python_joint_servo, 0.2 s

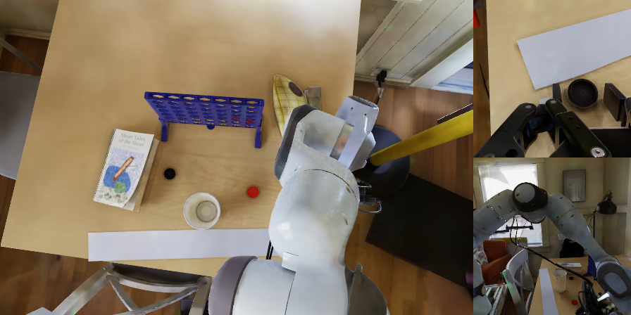R joints 3 53 -26 -95 20 94 -11, 407 -147 13, -70 28 -66, 38 93 -1, 49. Camera 420 41 968, 16 -1 -99, -6 -100 0
arm.servo_j([0.048, 0.932, -0.462, -1.666, 0.350, 1.634, -0.197])
arm.gripper.move(0.049)

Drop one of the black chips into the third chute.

arm.servo_j([0.059, 0.905, -0.465, -1.706, 0.350, 1.663, -0.198])
arm.gripper.move(0.048)
